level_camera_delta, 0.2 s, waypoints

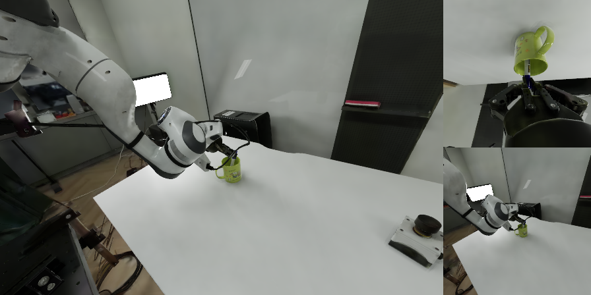R -2 381 600, 55 73 40, -60 2 80, 15. Camera 508, -7 49 87, 99 14 0

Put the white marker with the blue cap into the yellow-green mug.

R502505508502499499485
